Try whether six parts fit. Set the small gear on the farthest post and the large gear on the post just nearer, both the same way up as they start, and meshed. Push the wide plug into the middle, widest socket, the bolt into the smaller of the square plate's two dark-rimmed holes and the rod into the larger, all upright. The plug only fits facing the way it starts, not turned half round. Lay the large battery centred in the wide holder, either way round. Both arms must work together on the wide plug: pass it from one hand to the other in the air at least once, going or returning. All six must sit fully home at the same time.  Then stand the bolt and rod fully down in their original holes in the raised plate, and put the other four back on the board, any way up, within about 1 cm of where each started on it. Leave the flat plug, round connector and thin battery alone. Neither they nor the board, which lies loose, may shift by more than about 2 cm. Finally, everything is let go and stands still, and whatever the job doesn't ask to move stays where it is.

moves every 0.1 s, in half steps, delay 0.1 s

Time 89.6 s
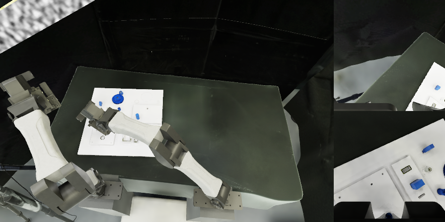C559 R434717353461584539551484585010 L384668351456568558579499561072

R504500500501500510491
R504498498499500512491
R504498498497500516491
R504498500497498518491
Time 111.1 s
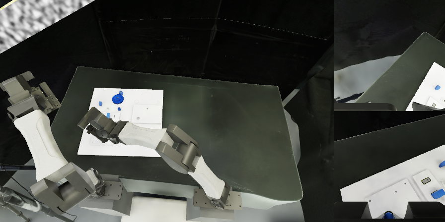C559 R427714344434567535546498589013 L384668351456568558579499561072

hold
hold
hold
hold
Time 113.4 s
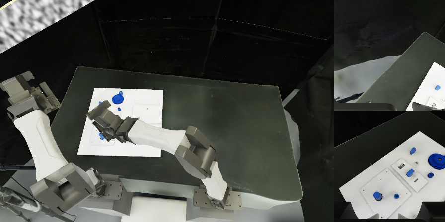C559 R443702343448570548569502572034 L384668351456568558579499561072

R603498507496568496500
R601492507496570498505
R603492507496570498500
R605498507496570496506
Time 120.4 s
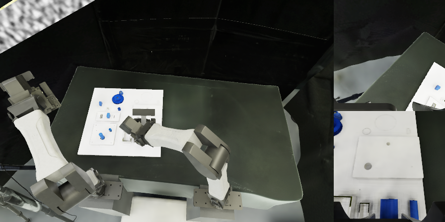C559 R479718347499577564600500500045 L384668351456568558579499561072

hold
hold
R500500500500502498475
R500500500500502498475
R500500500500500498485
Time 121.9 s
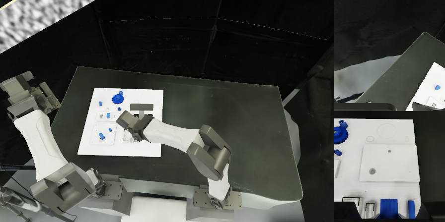C559 R477708349500577564600500500028 L384668351456568558579499561072

R446498496484500495490
R447528488479500491490
R451538483477500490490
R455532483478500494490
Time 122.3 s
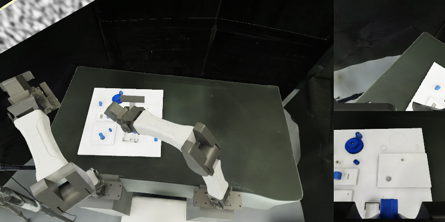C559 R467702351499579561600502499028 L384668351456568558579499561072

R451524485478500496490
R457528485484500497490
R463538484488500497490
R478548477490498495490
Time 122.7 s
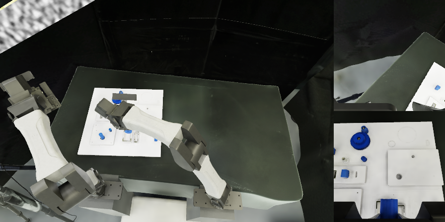C559 R460703351500583556600501498028 L384668351456568558579499561072

R485552479492498497490
R487546485494500498490
R489544489
R489542491
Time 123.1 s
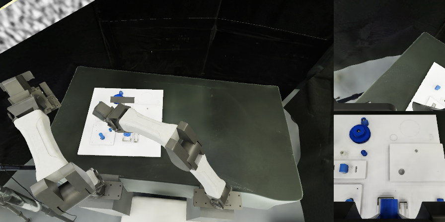C559 R459706349502584554600499498028 L384668351456568558579499561072

R489540493
R489536493
R488534495
R489534493
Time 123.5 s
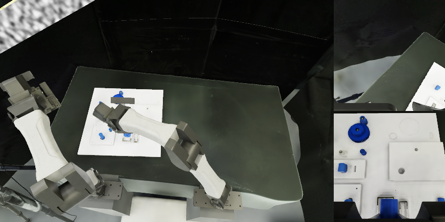C559 R459707349502584554600499498028 L384668351456568558579499561072

R489534493
R491530493
R494520494
R496506498
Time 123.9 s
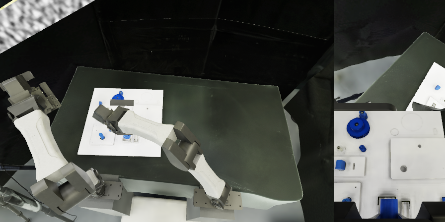C559 R458711348503585553600498498028 L384668351456568558579499561072

R498496502
R498494502
R500496502
R502496502
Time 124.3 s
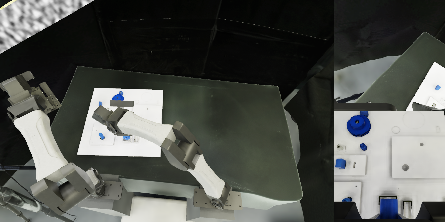C559 R457712348502585552600499498028 L384668351456568558579499561072

R500496502
R502496502
R502496502
R502496502
R500496502
R500496502
R500496502
R500496500
R500496500
R500496500
R500496500
hold
R500498500
R498500500500498502490
R498504500
R496506498500496502490
R498508500
R498508500502496500490
R500506500504496500490
R498504500508496499490
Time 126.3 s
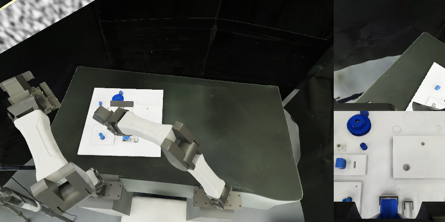C559 R457713348501585553600500498028 L384668351456568558579499561072

R500504502510498499490
R500498504514498499490
R498492504516498501490
R496488506518498503490
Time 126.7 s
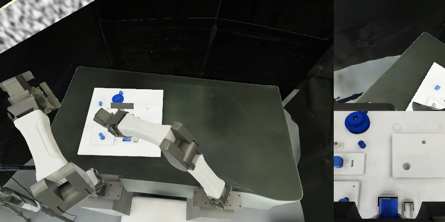C559 R457716348502584554600499499028 L384668351456568558579499561072

R498482506518498503490
R499480508518498503490
R499480508516500501490
R499480508516500501490
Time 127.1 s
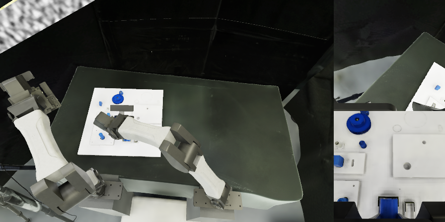C559 R457717348501582558600499499028 L384668351456568558579499561072

R498482506514500501490
R500484504514498501490
R500486504512498501490
R498488504510498503490
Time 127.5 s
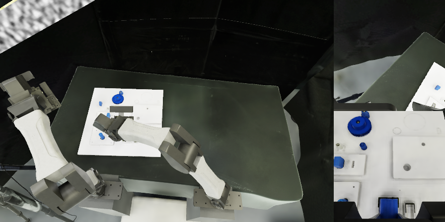C559 R457717348502580561600498499028 L384668351456568558579499561072

R498490506508500501490
R498494504508500501490
R498496504508500501490
R498502504508498501490
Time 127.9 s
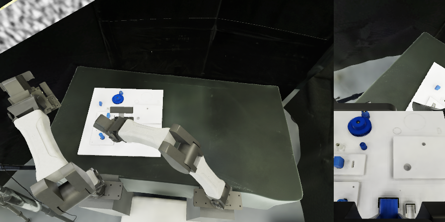C559 R457718348501579561600499499028 L384668351456568558579499561072

R500504502506498502490
R500502502506498500490
hold
hold
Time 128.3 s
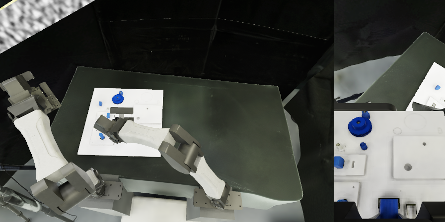C559 R457718348501578562600499499028 L384668351456568558579499561072

hold
hold
hold
hold
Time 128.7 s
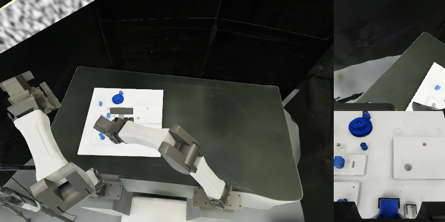C559 R457718348501578563600499500028 L384668351456568558579499561072

hold
hold
hold
R500500502500500500518
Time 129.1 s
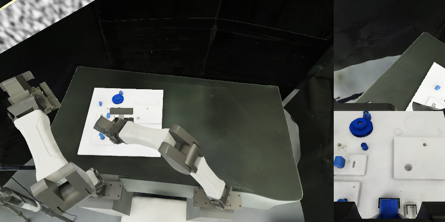C559 R457718348501577564600499500028 L384668351456568558579499561072

R500500502500502500518
R500500502500502502514
hold
R504502500
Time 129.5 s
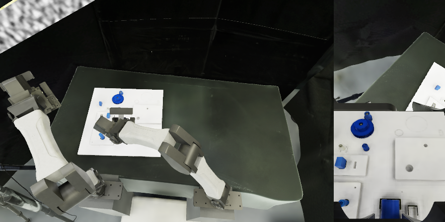C559 R456718348500577564600500500046 L384668351456568558579499561072

R504500498
hold
R504486498
R504470498
R504436498
R500398502498500502500
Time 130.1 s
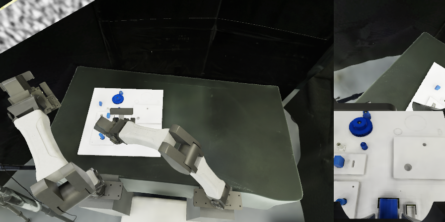C559 R458718348501577563600498500046 L384668351456568558579499561072

R497374514495496516500
R503368522490492529500
R518386533481484541505 L512508505500504500500
R521406541475478550505 L525518510500510500500
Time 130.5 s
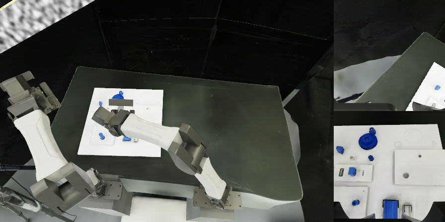C559 R457702351495578562600506501046 L384668351456568558579499561072

R515428539476472554507 L551538519498522500490
R500442532476466556500 L578554527498532500490
R488444525476462558506 L597566536500542502486
R482438523478462560505 L605570543502546502495
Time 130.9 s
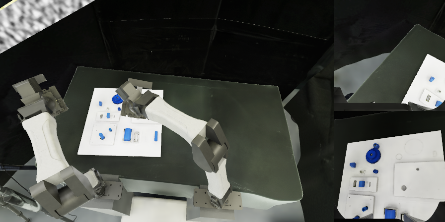C559 R465691361472580553595531503053 L393675353463571561585499552058

R483428521480462561507 L607570547502548502485
R490420523482464561500 L608568553504550504495
R491416521482464563506 L606566553506550504485
R492410523484464563500 L606568555506550504494
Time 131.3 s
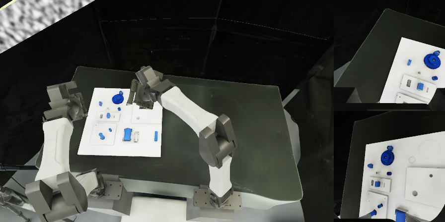C559 R467684368447575539583556506060 L412689358481573566596500528039

R490402527486464565506 L594570554506546502487
R488402533487464567500 L582572553506542502500
R488422529484466561505 L553568544506526502500
R492442523482468553500 L535562542508516501500
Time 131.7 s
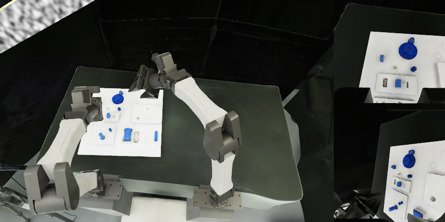C559 R469670375423557529561578510066 L427701364497574567600500505024

R491460511483472541500 L517544537510508501500
R490464505486478533500 L508530530510504501500
R488472499492484523500 L506512524510502501500
R490478497495488516500 L505504518508502501500
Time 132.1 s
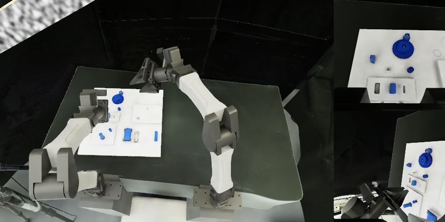C559 R469666378412543518545589508068 L429709367499573568600500501026

R490486501497492510500 L505506510
R492492505499494508500 L504510504
R494494506498494506500 L506512500
R494496506498496506500 L506512498
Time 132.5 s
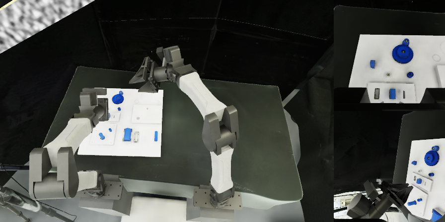C559 R469663377410540515541591509068 L429708369499571571600500501026

R496500506 L504512498
L502506498
hold
hold
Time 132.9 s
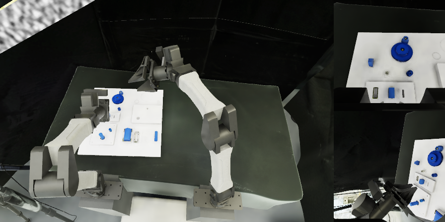C559 R468663378408538513539592509068 L430710369500571570600500500026

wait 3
L500506506
L501514512
L499524520
L500528524
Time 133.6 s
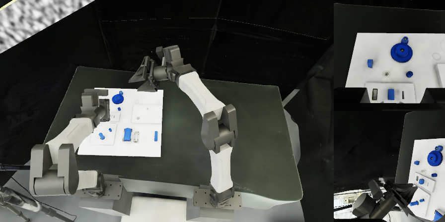C559 R468663378408538513539592508068 L430711370500571570600500500026

L498526524
L498522524
L497518520
L499516514
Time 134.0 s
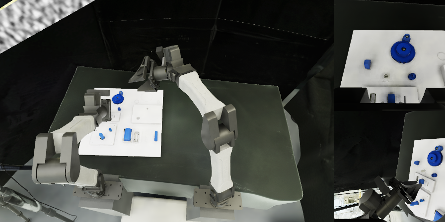C559 R468663378408538513539592508068 L430716373500572569600500500026

L499512510
L498510506
L498504506
L498502504
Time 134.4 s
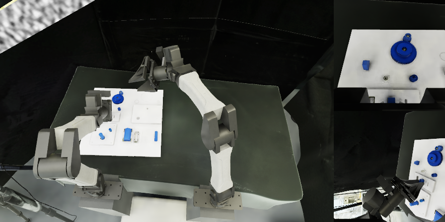C559 R468663378408538513539592508068 L430718374500572570600500500026

hold
hold
hold
hold
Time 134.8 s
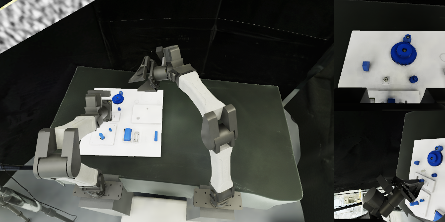C559 R468663378408538513539592508068 L430718374500571570600500500026

hold
hold
hold
L498500500500498500473
L498500500500498500473
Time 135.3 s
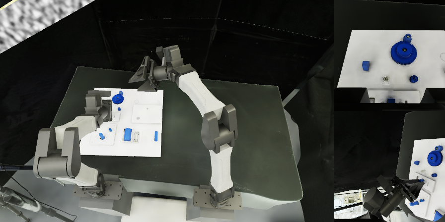C559 R468663378408538513539592508068 L430719374500571570600500500019

L498500500500498500487
L500500500500500500490
L500500500500500500490
L500500500500500500490
L500488500
L500476500
L500452500
L500426500
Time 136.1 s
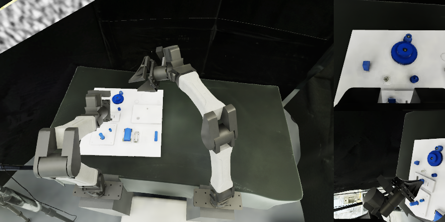C559 R468663378408538513539592508068 L430718374500571570600500500010

L506390502
L512366503500498498490
L518392497483486479490
L519428487465474460490
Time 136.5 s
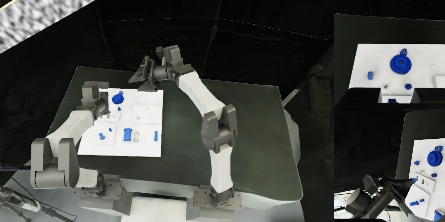C559 R468663378408538513539592508068 L431702377500569572600500500010

L520468473450464445490
L523496460440460436490
L529498454437458430490
L537484459441456428490
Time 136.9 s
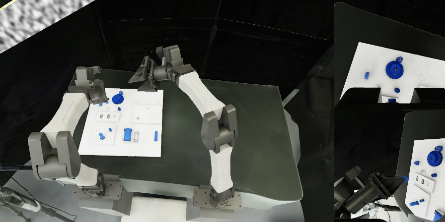C559 R468663378408538513539592508068 L432694380505579561596480518010

L544470467443456426490
L546462471445454424490
L546460473445452424490
L548458473445452422490
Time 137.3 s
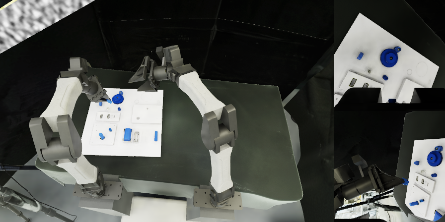C559 R468663378408538513539592508068 L436691379521588542579459546010

L550454475445452422490
L549450481445452422490
L547444487447452421490
L545440491447450421490
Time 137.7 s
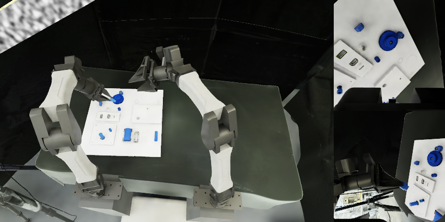C559 R468663378408538513539592508068 L441688378543586527549452573010

L544436495449450421490
L542434499449450423490
L540434503451450423490
L538436505449448421490
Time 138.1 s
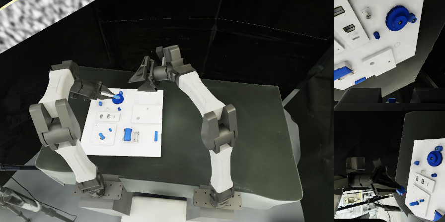C559 R468663378408538513539592508068 L446682377565573521514462591010

L534442504449450423490
L529440508453452429490
L519436513466458440490
L513430515477462449490
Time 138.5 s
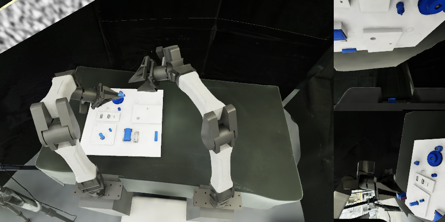C559 R468663378408538513539592508068 L452680377581555519483491598010

L507432516487472461490
L505440512494478468490
L501452510499486478490
L498462504501492486490
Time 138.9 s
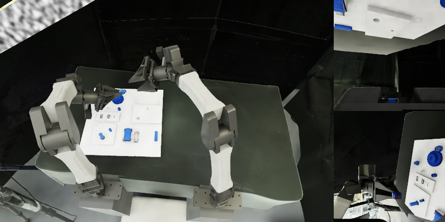C559 R468663378408538513539592508068 L454676378586544526469505595010

L496464502505494490490
L498466500507496491490
L498468498508498493490
L500472498506498496490
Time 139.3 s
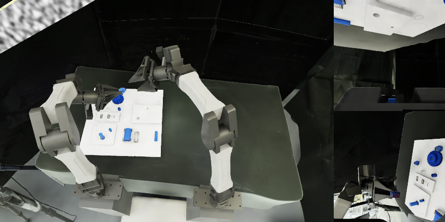C559 R468663378408538513539592508068 L454674379587541528467507594010

L500482498
L500490498
hold
hold
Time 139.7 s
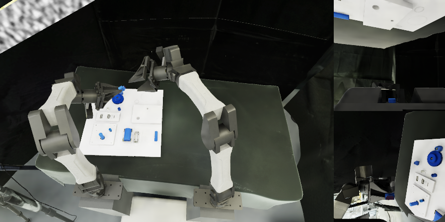C559 R468663378408538513539592508068 L454671379588539529466506594010

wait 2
R490502501
R482504501
R472506504500498500500
R462514505
R458522503
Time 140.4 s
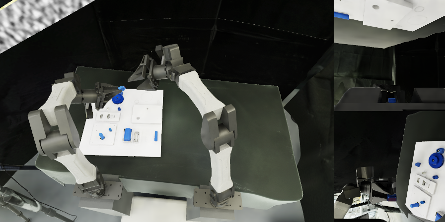C559 R467662379408537514539592510068 L454671379588539529466506594010

R462530503
R466530504
R468526508
R470522508498502500494
